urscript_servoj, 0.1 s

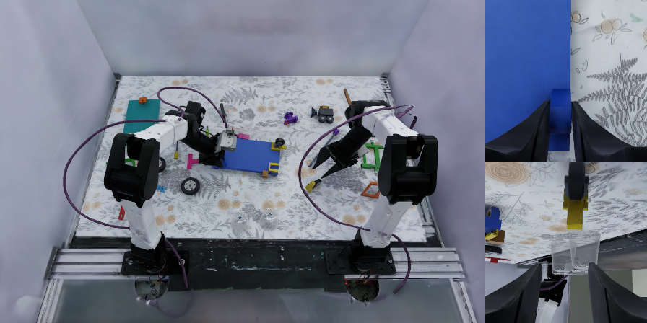R joints 0 105 76 -73 -24 55, 265 -209 92, -20 39 -90, -85 -52 -4, 36. L joints -17 107 73 -47 45 79, 319 112 54, -10 -71 -70, -99 14 -1, 14. Camera -194 36 937, 50 1 -86, 0 -100 -1
servoj([0.0065, 1.8247, 1.3198, -1.2806, -0.4126, 0.9667]) # right
rq_move(156) # right
servoj([-0.2896, 1.8754, 1.2661, -0.8172, 0.7831, 1.3727]) # left
rq_move(215) # left

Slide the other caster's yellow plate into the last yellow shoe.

servoj([0.0064, 1.8173, 1.2865, -1.2825, -0.4118, 1.0067]) # right
rq_move(153) # right
servoj([-0.2988, 1.8740, 1.2652, -0.8178, 0.7726, 1.3701]) # left
rq_move(255) # left
